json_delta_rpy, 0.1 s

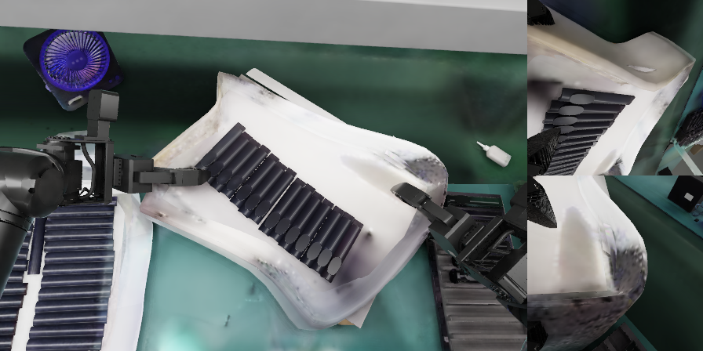R 351 -172 121, 62 25 -74, -44 -67 -60, 92. L 417 226 113, 26 -78 -57, -41 -62 67, 92. Camera 143 203 822, 35 -14 -93, -4 -99 13

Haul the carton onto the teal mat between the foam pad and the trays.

{"right": {"position": {"x": 3.4, "y": -10.0, "z": 5.4}, "rotation": {"roll": -0.7, "pitch": -0.6, "yaw": -1.0}}, "left": {"position": {"x": 0.5, "y": 0.6, "z": 0.2}}}
